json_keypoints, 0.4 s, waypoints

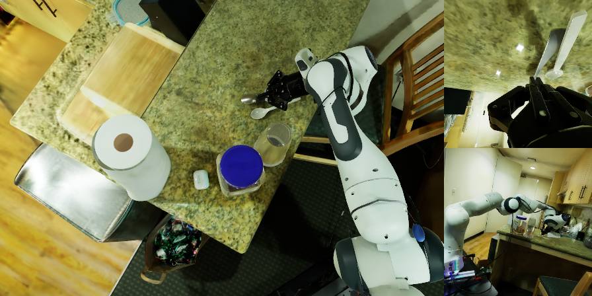R 825 -121 37, 35 63 -70, -88 48 -2, 8. Camera 520 203 997, 22 -13 -97, -49 -87 0
{"arm": {"points": [783.2, -196.7, 120.6, 837.5, -128.0, 37.4, 813.2, -114.9, 36.9]}}

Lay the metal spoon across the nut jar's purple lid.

{"arm": {"points": [712.4, -110.7, 304.9, 784.7, -62.4, 221.7, 771.7, -47.2, 221.6]}}
